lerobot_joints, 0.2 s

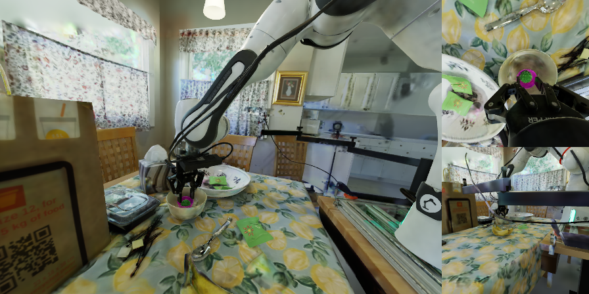R joints -15 45 3 -103 -4 148 30, 630 -140 60, 0 0 -100, 65 76 0, 46. Camera 439 352 370, 15 -97 -21, -98 -17 8
{"j1.pos": -15.0, "j2.pos": 45.2, "j3.pos": 2.6, "j4.pos": -102.6, "j5.pos": -3.6, "j6.pos": 148.1, "j7.pos": 30.4, "grip.pos": 53}

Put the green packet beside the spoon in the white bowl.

{"j1.pos": -15.2, "j2.pos": 42.9, "j3.pos": 2.6, "j4.pos": -104.7, "j5.pos": -3.4, "j6.pos": 147.8, "j7.pos": 30.3, "grip.pos": 53}
